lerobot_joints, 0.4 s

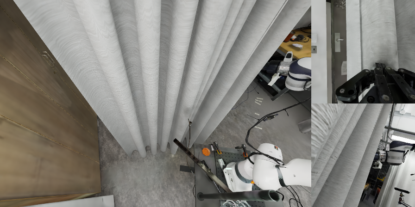R joints 63 -36 -60 -123 35 144 -74, 612 44 558, 57 71 -41, -77 64 3, 4. Camera -182 588 1143, 55 7 -83, 13 -99 0
{"j1.pos": 63.5, "j2.pos": -35.6, "j3.pos": -60.1, "j4.pos": -122.9, "j5.pos": 34.6, "j6.pos": 143.8, "j7.pos": -74.5, "grip.pos": 5}

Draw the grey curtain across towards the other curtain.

{"j1.pos": 68.8, "j2.pos": -32.9, "j3.pos": -70.2, "j4.pos": -115.2, "j5.pos": 33.6, "j6.pos": 141.6, "j7.pos": -76.5, "grip.pos": 0}
